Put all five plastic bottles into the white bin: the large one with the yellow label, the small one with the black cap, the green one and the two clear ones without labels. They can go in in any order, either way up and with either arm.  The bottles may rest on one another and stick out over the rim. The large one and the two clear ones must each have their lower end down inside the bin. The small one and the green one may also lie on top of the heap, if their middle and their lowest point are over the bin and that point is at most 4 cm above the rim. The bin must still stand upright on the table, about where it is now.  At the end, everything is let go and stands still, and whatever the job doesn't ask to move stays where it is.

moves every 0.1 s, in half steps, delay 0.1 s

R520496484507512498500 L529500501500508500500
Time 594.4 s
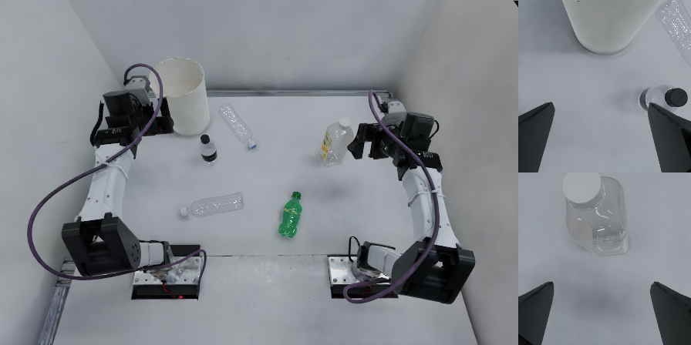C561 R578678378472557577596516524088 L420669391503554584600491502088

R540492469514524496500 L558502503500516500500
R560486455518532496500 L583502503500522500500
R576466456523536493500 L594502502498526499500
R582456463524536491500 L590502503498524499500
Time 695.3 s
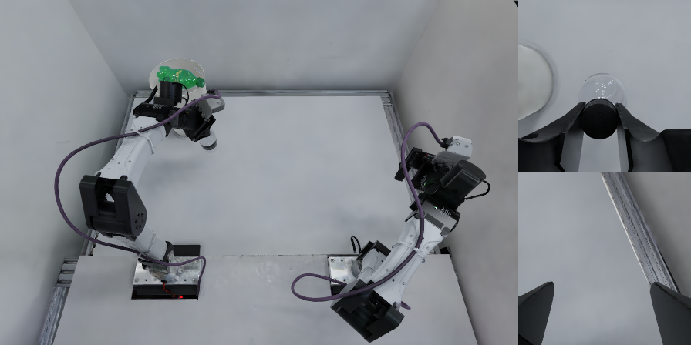C561 R612670354525539589596505471087 L457680392552569550554519418028

L515386492540486495490
L516380495542488493490
L518378496545488492490
L517376499547490491490
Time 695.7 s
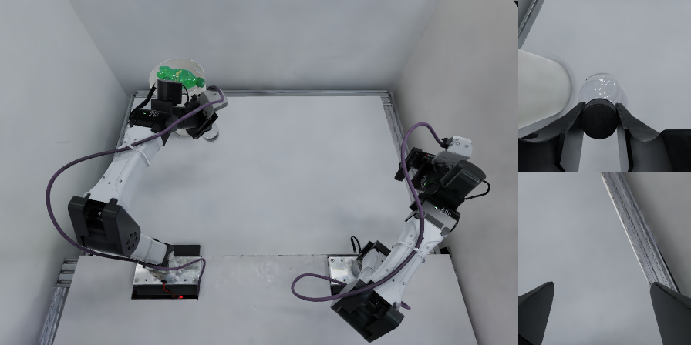C561 R612670354525539589596505471087 L461667389551560561556531423028

L516376501547490491490
L514374509549488491490
L514370515551488492490
L511368525553484493490
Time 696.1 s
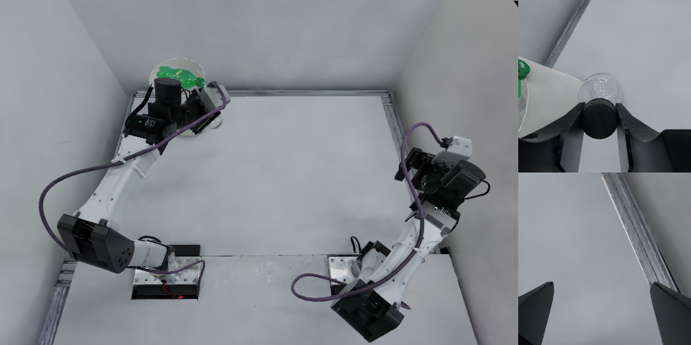C561 R612670354525539589596505471087 L465654388552548571556543429028

L506362534555482493490
L498356548556476498490
L493348559559472501490
L488348574558464505490
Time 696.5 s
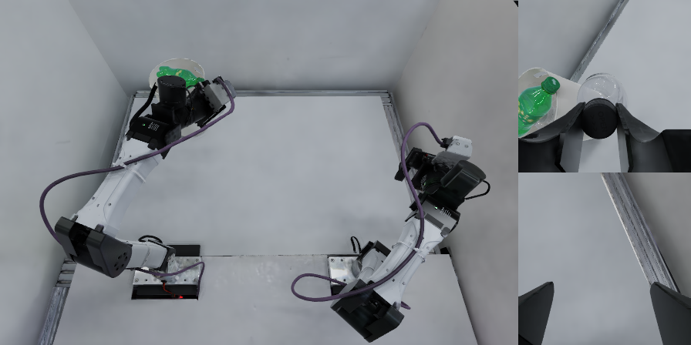C561 R612670354525539589596505471087 L468644391549537579558555439028

L484362585555460506490
L475384593549452510490
L466394594545448511490
L458400593543442510490
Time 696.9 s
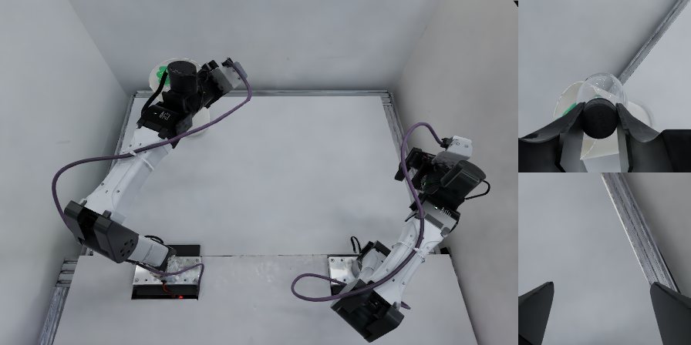C561 R612670354525539589596505471087 L469634403535525590560568458028

L453402590543440510490
L446412585542438508490
L443422582538436507490
L438432578536434506490
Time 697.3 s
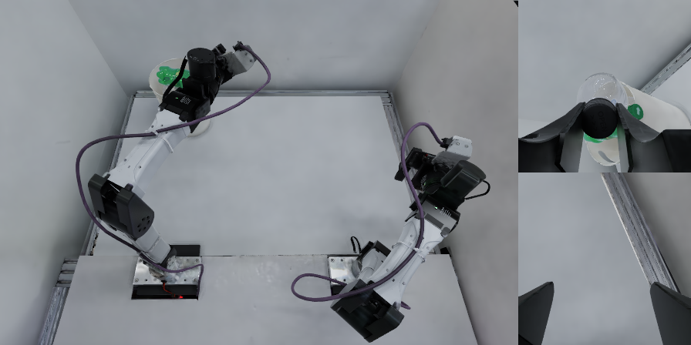C561 R612670354525539589596505471087 L465632418512518598559578479028

L437438574534434505490
L435448567533434503490
L432456563531436502490
L429464558532436500490
